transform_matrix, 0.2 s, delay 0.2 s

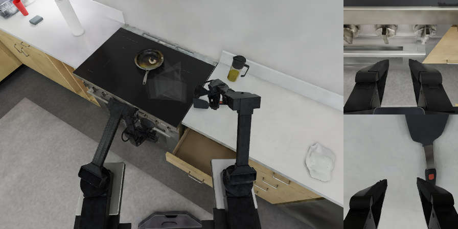R 463 -282 275, 1 -15 -99, 99 -13 3, 46. L 356 101 148, 62 -37 -69, -51 -86 0, 31. Camera -134 -35 1269, 47 1 -88, 0 -100 -2
right matrix: 0.136 0.991 0.008 0.463 0.980 -0.133 -0.148 -0.282 -0.146 0.028 -0.989 0.275; gripper: 0.046
left matrix: 0.595 -0.508 0.623 0.356 -0.351 -0.861 -0.368 0.101 0.723 0.000 -0.691 0.148; gripper: 0.031

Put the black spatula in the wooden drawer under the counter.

right matrix: 0.024 1.000 0.010 0.523 0.967 -0.021 -0.253 -0.328 -0.253 0.016 -0.967 0.263; gripper: 0.047
left matrix: 0.594 -0.509 0.623 0.356 -0.351 -0.861 -0.368 0.101 0.724 0.000 -0.690 0.148
